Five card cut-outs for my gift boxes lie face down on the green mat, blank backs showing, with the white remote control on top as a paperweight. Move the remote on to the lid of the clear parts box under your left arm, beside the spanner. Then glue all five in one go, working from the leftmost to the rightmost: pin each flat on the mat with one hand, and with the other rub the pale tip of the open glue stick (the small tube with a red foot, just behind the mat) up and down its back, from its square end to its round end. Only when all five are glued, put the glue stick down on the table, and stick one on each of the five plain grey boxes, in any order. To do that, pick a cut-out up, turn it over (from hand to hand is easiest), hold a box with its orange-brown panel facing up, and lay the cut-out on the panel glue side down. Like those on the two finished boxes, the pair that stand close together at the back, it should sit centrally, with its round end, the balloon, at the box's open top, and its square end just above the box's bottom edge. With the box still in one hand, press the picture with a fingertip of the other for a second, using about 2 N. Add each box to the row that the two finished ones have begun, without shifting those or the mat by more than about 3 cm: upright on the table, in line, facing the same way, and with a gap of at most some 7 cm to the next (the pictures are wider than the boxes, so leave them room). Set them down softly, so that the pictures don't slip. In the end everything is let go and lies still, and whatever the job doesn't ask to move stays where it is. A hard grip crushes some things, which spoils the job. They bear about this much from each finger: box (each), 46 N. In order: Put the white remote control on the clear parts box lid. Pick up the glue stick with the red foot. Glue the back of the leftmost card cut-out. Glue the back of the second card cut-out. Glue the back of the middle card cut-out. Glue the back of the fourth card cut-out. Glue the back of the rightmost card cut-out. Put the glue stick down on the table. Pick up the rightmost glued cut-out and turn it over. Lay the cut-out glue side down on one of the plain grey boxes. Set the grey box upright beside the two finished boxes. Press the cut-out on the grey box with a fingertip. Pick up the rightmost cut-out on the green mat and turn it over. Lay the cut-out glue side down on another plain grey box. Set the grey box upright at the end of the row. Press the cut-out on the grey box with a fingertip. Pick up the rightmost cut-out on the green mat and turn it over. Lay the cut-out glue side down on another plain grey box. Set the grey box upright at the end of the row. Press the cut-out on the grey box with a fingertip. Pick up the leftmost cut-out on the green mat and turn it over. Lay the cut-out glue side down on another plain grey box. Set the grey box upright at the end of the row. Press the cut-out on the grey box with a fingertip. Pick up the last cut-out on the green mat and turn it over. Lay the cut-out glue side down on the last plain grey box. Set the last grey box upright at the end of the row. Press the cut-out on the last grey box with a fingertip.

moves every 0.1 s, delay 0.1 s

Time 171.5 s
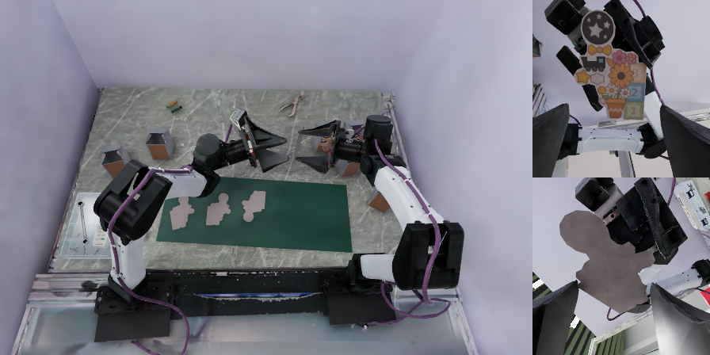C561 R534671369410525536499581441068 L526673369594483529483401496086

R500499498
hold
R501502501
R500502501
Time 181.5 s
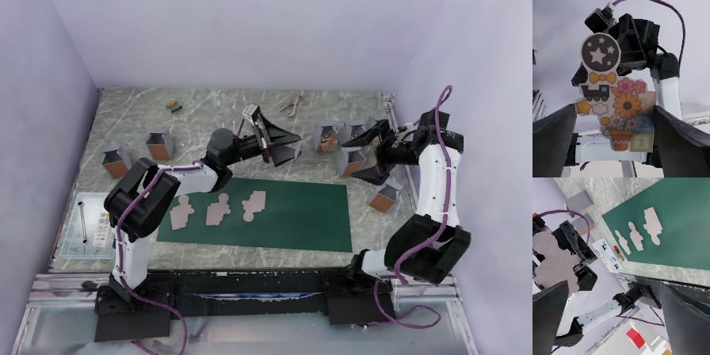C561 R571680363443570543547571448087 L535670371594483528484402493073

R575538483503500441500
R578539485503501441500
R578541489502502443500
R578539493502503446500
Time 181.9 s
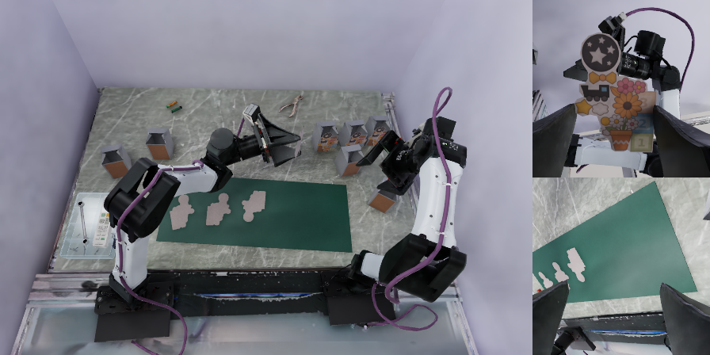C561 R588690358483587547577542451087 L535670371594483528484402493073

R569534499502503454500
R560528503503503460500
R546519507503502471500
R534513509502502479500
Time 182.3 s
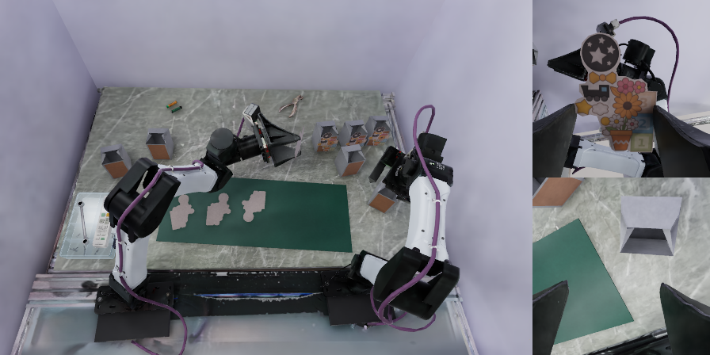C561 R603701356516586549586512451087 L535670371594483528484402493073

R525506508502502486500
R518503505501502490500
R514504501499502492500
R511505499498502494500
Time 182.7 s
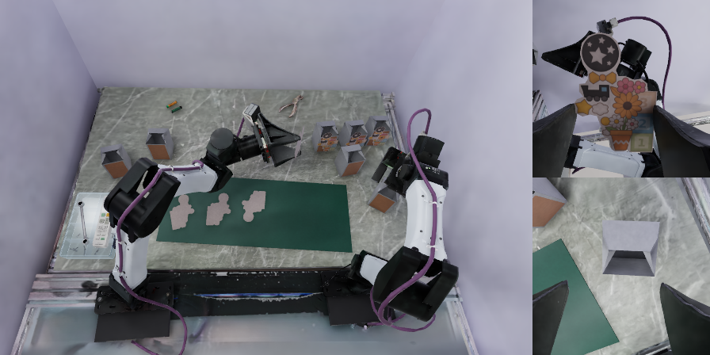C561 R607702358524582552587505451087 L535670371594483528484402493073

R510505498497502494500
R510506497497502495500
R508505497497501495500
R506504498498501497500
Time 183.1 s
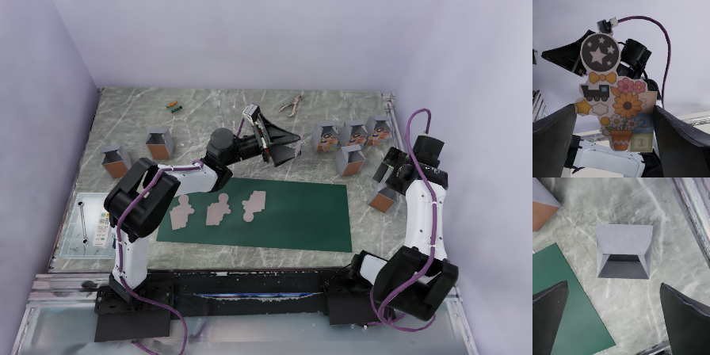C561 R609702358527581551587503450087 L535670371594483528484402493073

R503502499
hold
hold
hold
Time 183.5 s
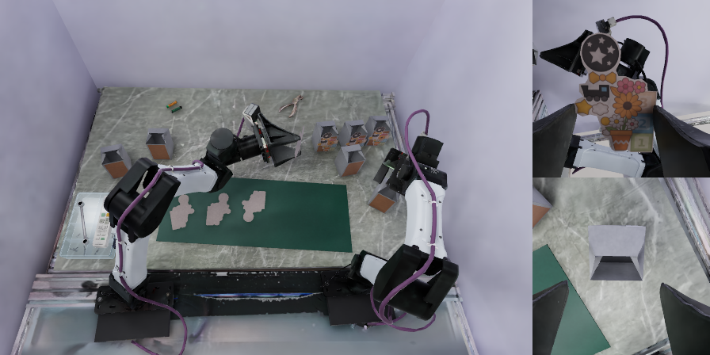C561 R610703358530581550586499450087 L535670371594483528484402493073

hold
R499505501
R500508503
R502516506
R505521510
R507526513
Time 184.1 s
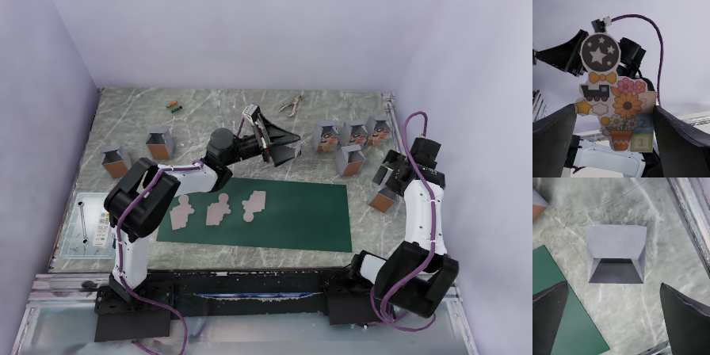C561 R610706358530582549586499450087 L535670371594483528484402493073

R508525514
R508520515503500500500
R506509512504500499500
R506506512505500499500
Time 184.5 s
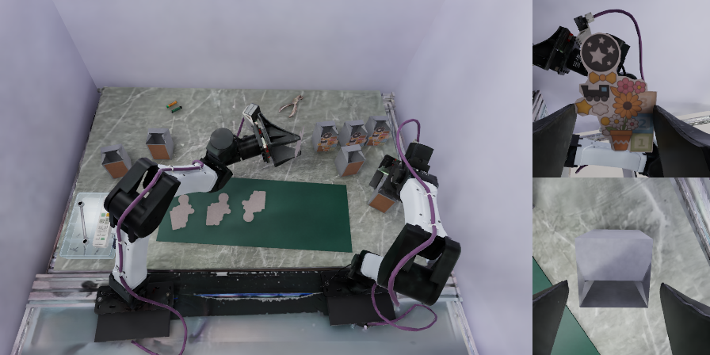C561 R612716360529584546587498450087 L535670371594483528484402493073

R505505510504500500500
R505508509503500500500
R504508508
R503507507
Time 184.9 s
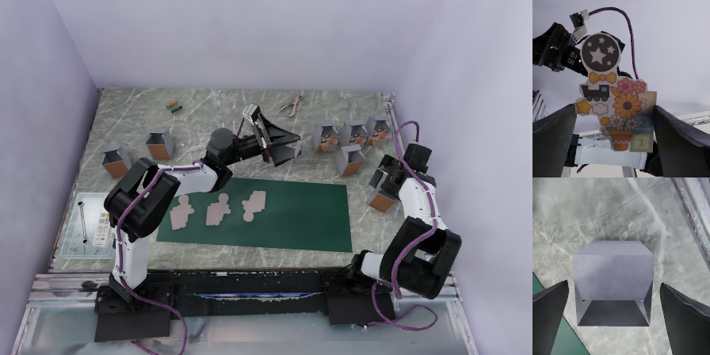C561 R613719362530582548586498450087 L535670371594483528484402493073

R503506506
R503506506
R503506505
R502504505
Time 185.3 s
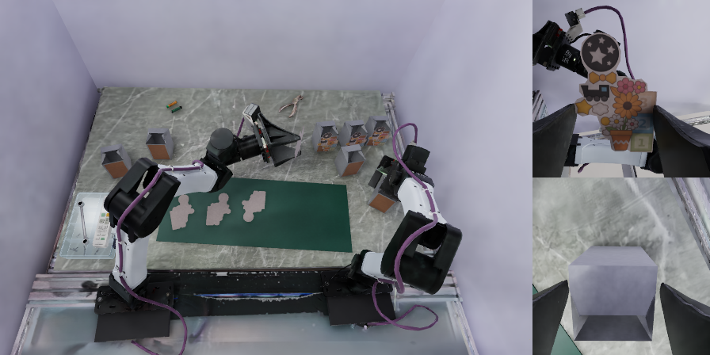C561 R614722364530582548586498450087 L535670371594483528484402493073

R501501504
R500499503
R500499502
hold
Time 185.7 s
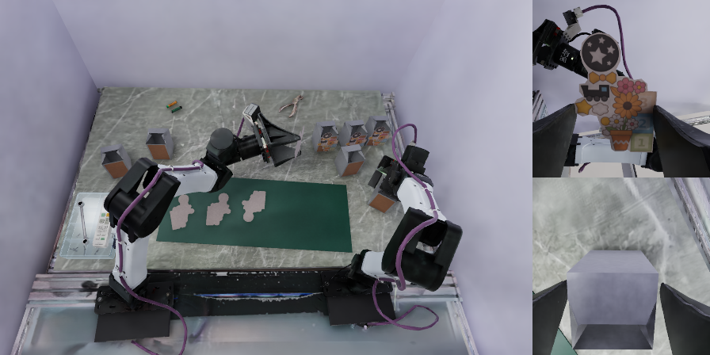C561 R614723364530582549586498450087 L535670371594483528484402493073

hold
hold
hold
hold
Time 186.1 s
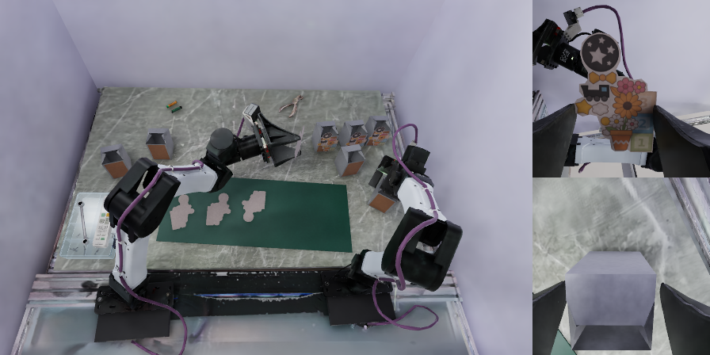C561 R615722364531582549586498449087 L535670371594483528484402493073

hold
hold
hold
hold
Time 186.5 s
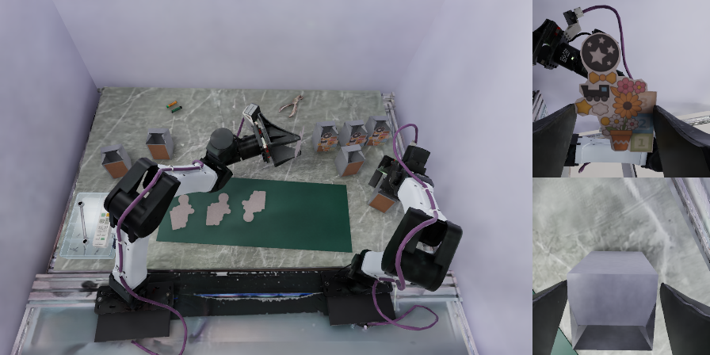C561 R614722365530582549586499450087 L535670371594483528484402493073

hold
R500499500500500500466
R500499500500500500466
R500499500500500500475
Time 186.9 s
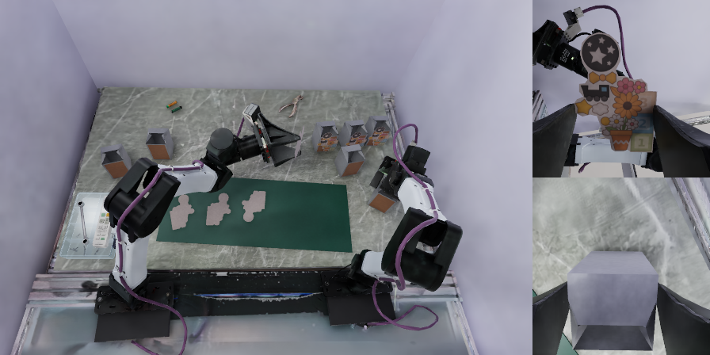C561 R614722365530582550586499450070 L535670371594483528484402493073

R500500499500500500491
R500500499500500500491
R500500499500500500491
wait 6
R499495499 L499501498504502504500
R499490499 L497502496507504508500
R496480496499501501490 L493503492515508517500
R493471495499501502490 L490504486522512524500
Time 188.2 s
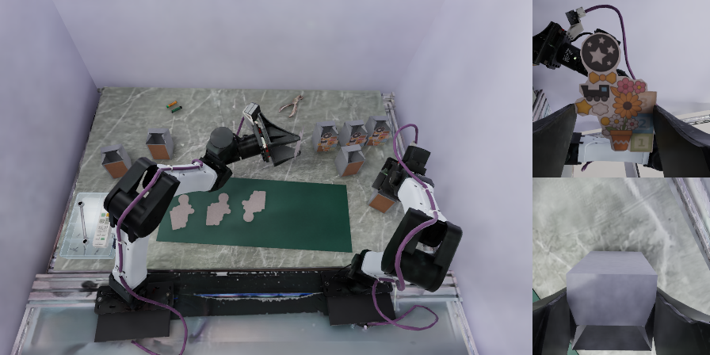C561 R614722364529582549586499450063 L534671371595485526487401491073

R480466491496504507490 L486501479530517531500
R468465488493506512490 L483497472535521535500
R447475478486511522490 L480502467537523539500
R431486469479515530490 L477513464536524542500
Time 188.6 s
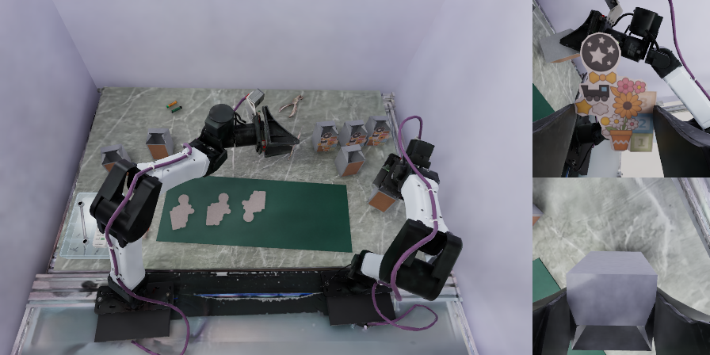C561 R611715362527584547586501448063 L532670371599502516506405470073

R421494464472519537490 L474525463534524545500
R416498462468522541490 L470530461534525549500
R415499467465524544490 L466529459536527551500
R413495471464525544490 L466530457538528554500
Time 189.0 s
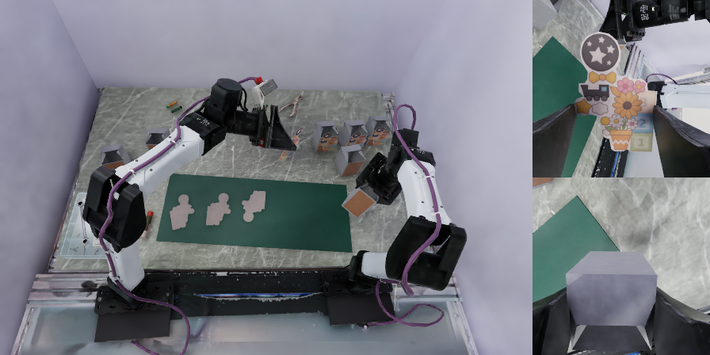C561 R592712356506596528578513438063 L529668368596528507526425440073

R412490481464525545490 L464538458538527556500
R410486490465525544490 L460544460536526558500
R407483498465525544490 L461549466530522553500
R405481505466525544490 L465548476525518545500
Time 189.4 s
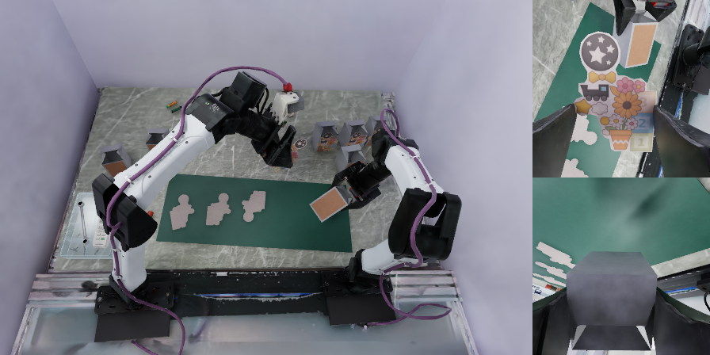C561 R565714350465594497554518418063 L526668358576564508532473409073

R409479510468523540490 L475549488517512534500
R415480514471521537490 L487545496511508524500
R432482512475518530490 L494541499505505516500
R447485510479515524490 L499536499502504511500
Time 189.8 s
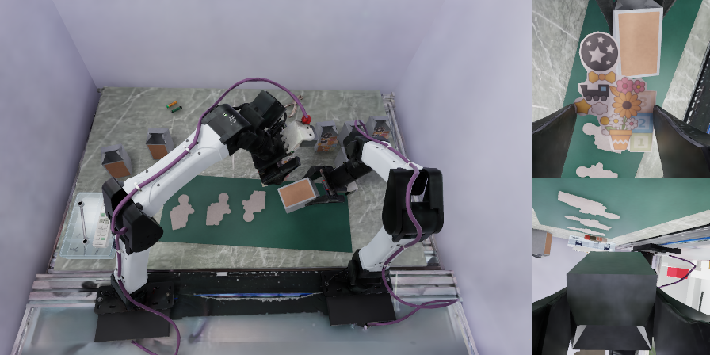C561 R540711353434573485534511406063 L522679354556581514526499403073

R467487508484511516490 L500524498501503507500
R480489505489507511490 L500514496501503504500
R488492501491504507490 L499509495500503503500
R492494498491502505490 L498508494500503503500
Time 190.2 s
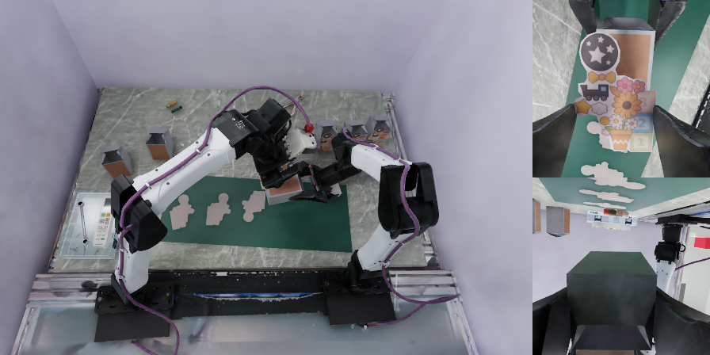C561 R531709356423562486523507403063 L523684356552584515525502403073

R493496496491501504490 L497508493499503504500
R494496495491501504490 L497509492499503504500
R494497495493500503490 L497508492499502503500
R496496495495500502490 L497507493498502503500
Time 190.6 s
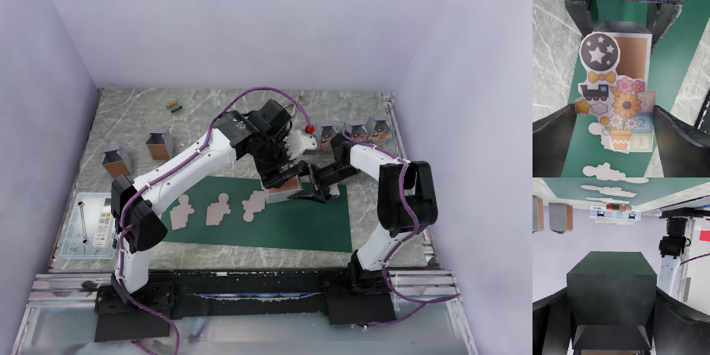C561 R530709356421559485522504402063 L523685355552584515524503403073

R498497496497500501490 L497502496
R500498498 L498497499
L498497499
L499496500
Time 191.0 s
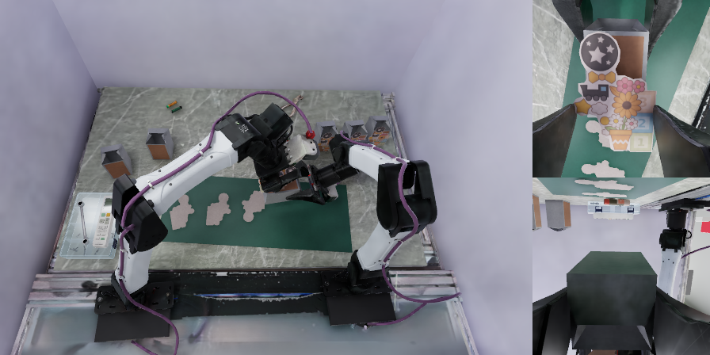C561 R529708355420557483521501402063 L522687354550586513522502403073

L500496500
L500496500
L501496501
L501497501
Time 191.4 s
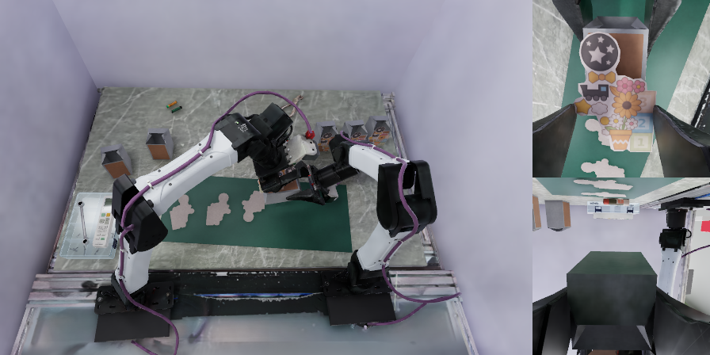C561 R529708355420557482521500402063 L522687354550586513522502403073

L501498501
hold
hold
hold
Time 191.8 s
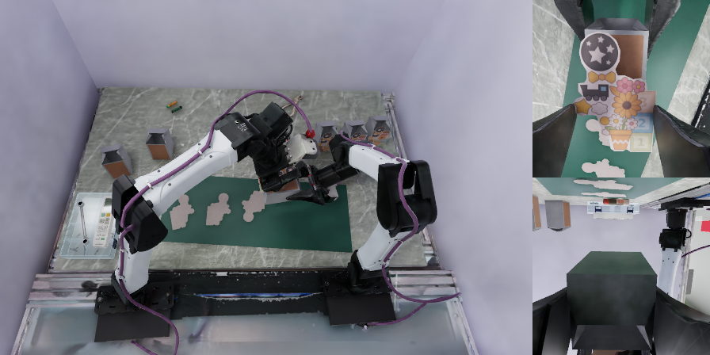C561 R529708355420557482521500402063 L522686354550586513522502403073

L502503500
L504506500
L508511501
L511516502500501500500
L512518502
L512521501
L511521500
L511520500
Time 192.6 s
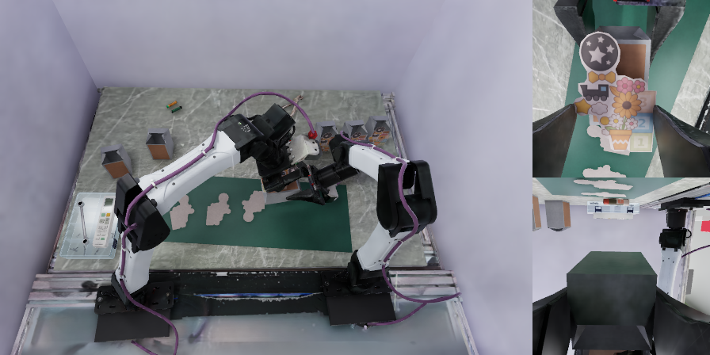C561 R529708355420557482521500402063 L524688355551585513522502402073

L510519500
L509517500
L508518500500500501500
L509518500
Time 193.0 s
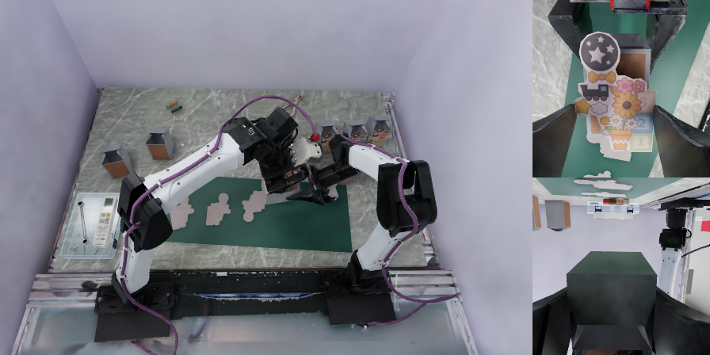C561 R529708355420557482521500402063 L526691355551585513521503402073

L507517500
L506514500
L504512500
L503511500
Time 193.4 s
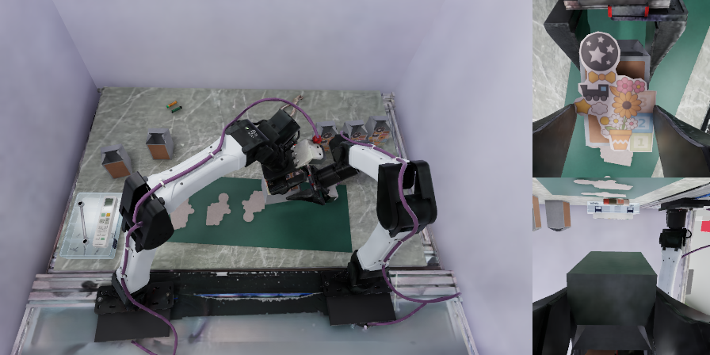C561 R529708355420557483521500402063 L527692355551585513520503402073

L502511499
L502511499
L502511499
L501507500
